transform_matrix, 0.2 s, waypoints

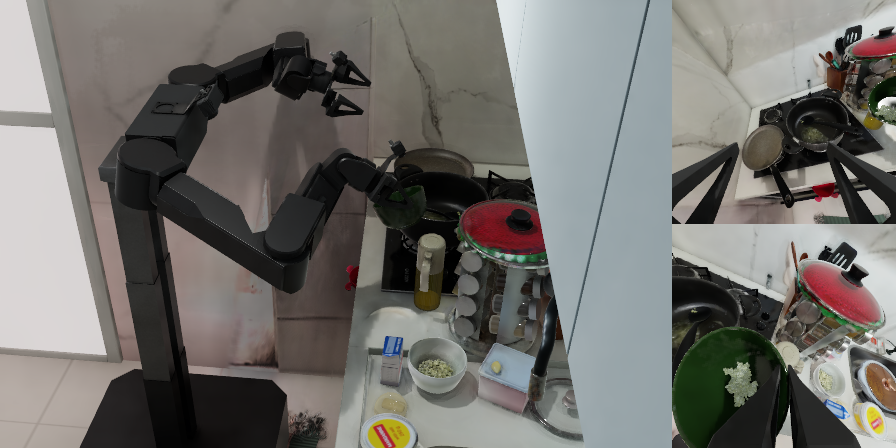R 548 -92 268, 83 2 -56, 23 -93 30, 9. L 423 221 374, 94 0 -35, -12 -94 -31, 99. Camera 538 -1553 1206, -8 82 -56, 99 10 0
right matrix: 0.516 0.228 0.826 0.548 0.378 -0.926 0.019 -0.092 0.769 0.302 -0.564 0.268; gripper: 0.009
left matrix: 0.325 -0.119 0.938 0.423 -0.336 -0.942 -0.003 0.221 0.884 -0.315 -0.346 0.374; gripper: 0.099

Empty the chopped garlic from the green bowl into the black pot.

right matrix: 0.508 0.227 0.831 0.564 0.394 -0.919 0.010 -0.056 0.766 0.322 -0.556 0.274; gripper: 0.000
left matrix: 0.325 -0.119 0.938 0.421 -0.336 -0.942 -0.003 0.220 0.884 -0.315 -0.346 0.373
